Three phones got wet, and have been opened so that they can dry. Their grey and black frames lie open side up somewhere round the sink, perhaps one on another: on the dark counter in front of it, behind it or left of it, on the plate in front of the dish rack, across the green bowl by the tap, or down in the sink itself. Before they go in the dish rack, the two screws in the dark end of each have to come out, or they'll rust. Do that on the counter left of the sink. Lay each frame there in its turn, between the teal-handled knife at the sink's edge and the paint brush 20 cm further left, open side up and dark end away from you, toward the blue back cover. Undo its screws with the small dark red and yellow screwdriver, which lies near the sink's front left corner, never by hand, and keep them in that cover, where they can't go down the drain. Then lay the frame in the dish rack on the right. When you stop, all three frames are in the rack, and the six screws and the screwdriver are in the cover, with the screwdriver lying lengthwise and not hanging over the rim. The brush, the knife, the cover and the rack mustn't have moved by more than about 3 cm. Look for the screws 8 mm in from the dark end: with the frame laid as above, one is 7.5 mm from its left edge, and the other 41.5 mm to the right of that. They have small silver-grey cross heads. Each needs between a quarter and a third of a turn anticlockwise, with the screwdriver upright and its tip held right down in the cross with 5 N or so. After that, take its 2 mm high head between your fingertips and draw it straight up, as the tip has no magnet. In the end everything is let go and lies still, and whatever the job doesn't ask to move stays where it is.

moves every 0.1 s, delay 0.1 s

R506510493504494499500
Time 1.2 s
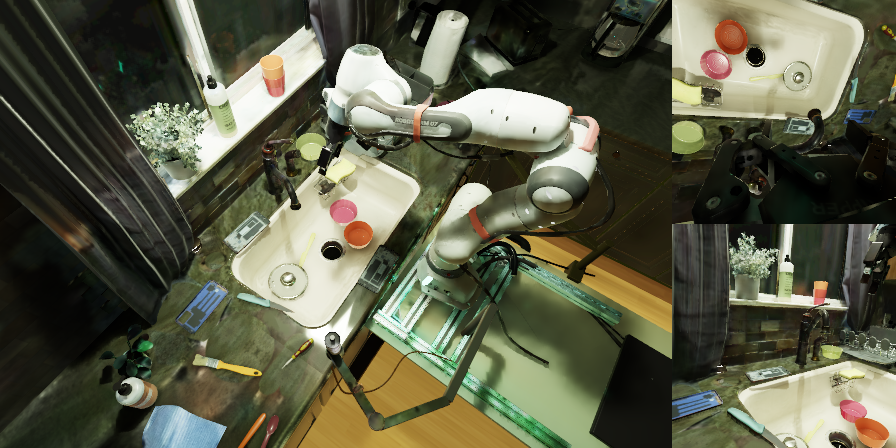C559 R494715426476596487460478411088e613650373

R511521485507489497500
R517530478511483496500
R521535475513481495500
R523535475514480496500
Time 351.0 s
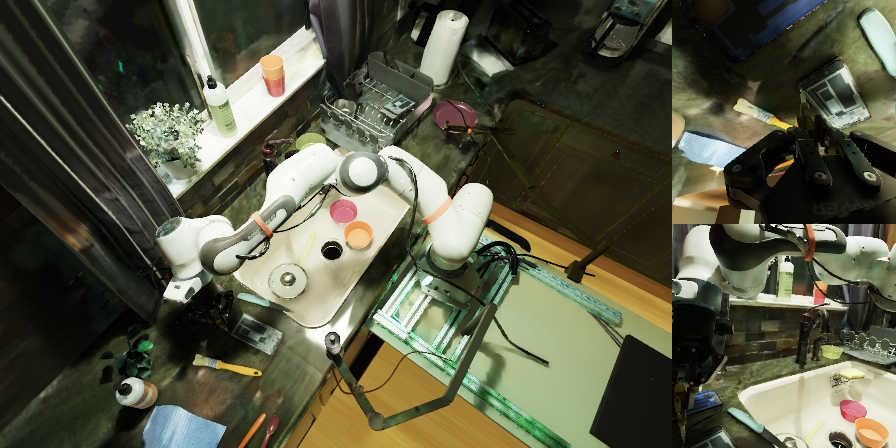C559 R417776332518591461592499540019e513701408

R499488504
R499492503
R501496502
R502501502
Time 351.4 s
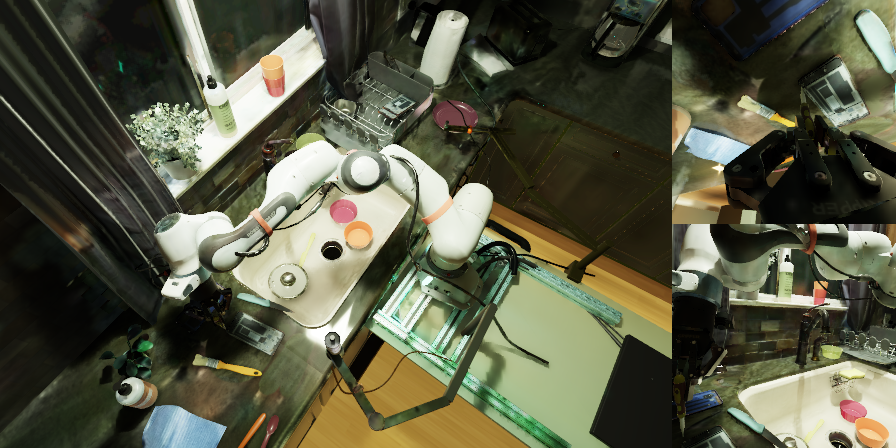C559 R416772332516591462592500540019e513699407

R502503501
R501503500
R501502499
hold
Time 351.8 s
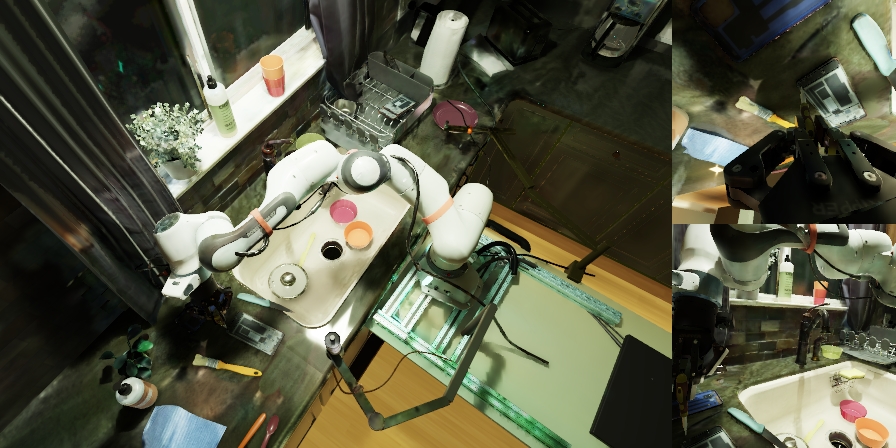C559 R416773333517591463591500541019e513698407

R500500498
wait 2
R500499500504507499490
R501498502509513498490
R502497504513520498490
R502496506517523498490
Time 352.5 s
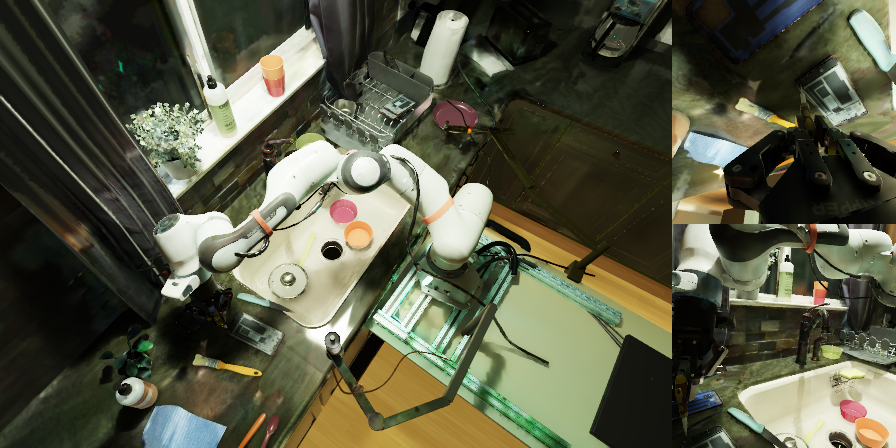C559 R417773332517592464594496533019e514697406

R503495508519524500490
R503496510520525501490
R503497512520526503490
R503499513520526504490
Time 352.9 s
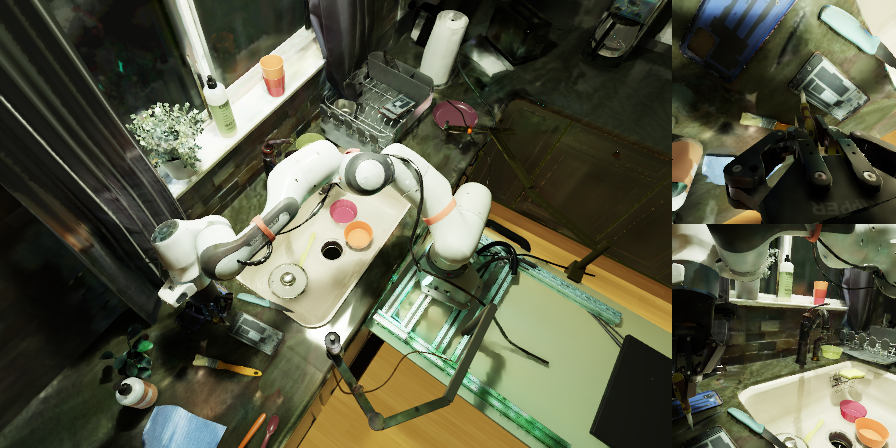C559 R417770333514596474599488510019e515692402

R502500514520526505490
R502501514520526506490
R501501514519526507490
R501501513518526507490
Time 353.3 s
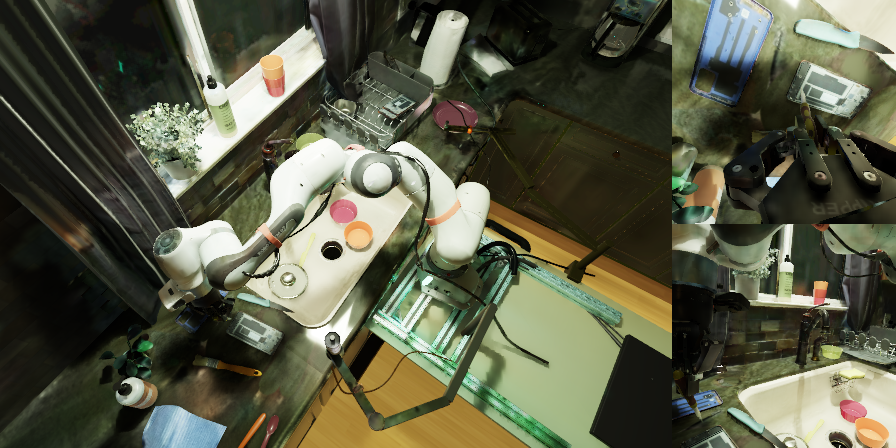C559 R418770334508599487598490484019e517686398

R500502513514527507490
R499502514510527507490
R498504514505528507490
R497505515501528506490
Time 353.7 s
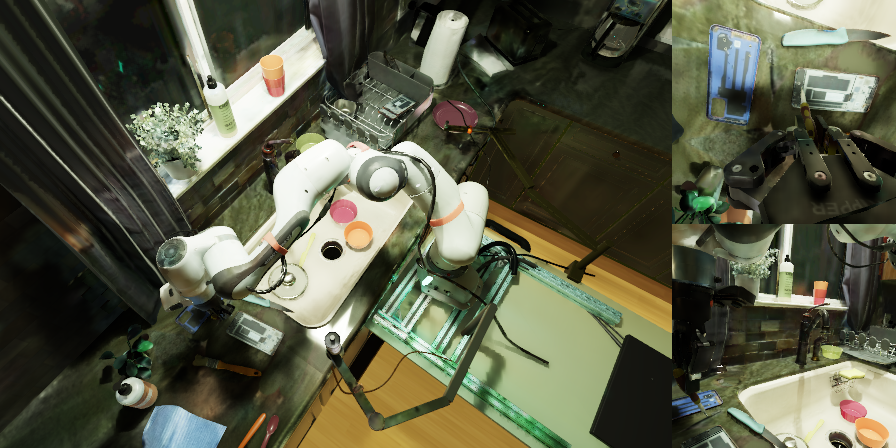C559 R417769336503600495591495459019e519682396

R497507514498528505490
R499508512496529504490
R500508511495529503490
R500507510495529503490
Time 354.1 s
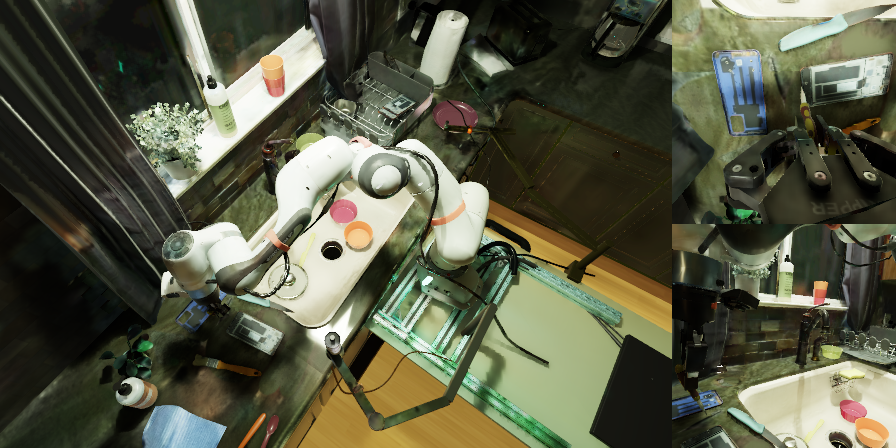C559 R414770339498600491577496436019e521680397

R501507509494529502490
R501507508494529502490
R502507508493529501490
R502507508493529500490
